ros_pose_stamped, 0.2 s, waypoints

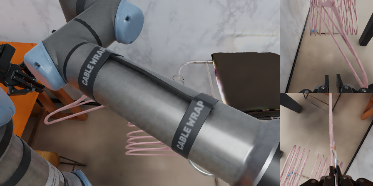R 463 197 235, 0 0 -100, 90 43 0, 6. L 448 416 162, 4 -64 -77, -100 -7 0, 16. Camera 74 30 761, 54 5 -84, 8 -100 0
right_pose: {position: {x: 0.4633, y: 0.1966, z: 0.2354}, orientation: {x: -0.533, y: -0.846, z: 0.002, w: 0.001}}
right_gripper: {position: 0.0064}
left_pose: {position: {x: 0.4480, y: 0.4160, z: 0.1618}, orientation: {x: 0.688, y: -0.640, z: 0.250, w: 0.234}}
left_gripper: {position: 0.0155}

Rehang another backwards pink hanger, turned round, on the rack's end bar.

right_pose: {position: {x: 0.4634, y: 0.1965, z: 0.2346}, orientation: {x: -0.307, y: -0.952, z: 0.002, w: 0.001}}
right_gripper: {position: 0.0002}
left_pose: {position: {x: 0.4474, y: 0.4174, z: 0.1625}, orientation: {x: 0.688, y: -0.640, z: 0.250, w: 0.234}}
